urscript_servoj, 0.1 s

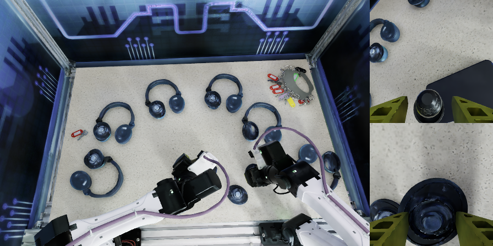R joints 24 66 38 -47 -4 7, 198 -209 66, 21 17 -96, 32 -94 -10, 44. L joints -67 84 60 -36 -35 -11, 227 23 152, 69 -15 -71, -56 -72 -40, 43. Camera 38 42 917, 40 0 -92, -4 -100 -1
servoj([0.4168, 1.1466, 0.6682, -0.8256, -0.0710, 0.1176]) # right
rq_move(135) # right
servoj([-1.1641, 1.4710, 1.0522, -0.6206, -0.6192, -0.1840]) # left
rq_move(136) # left

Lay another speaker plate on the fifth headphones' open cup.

servoj([0.3314, 1.3147, 0.8375, -0.8024, -0.0903, 0.0439]) # right
rq_move(199) # right
rq_move(134) # left
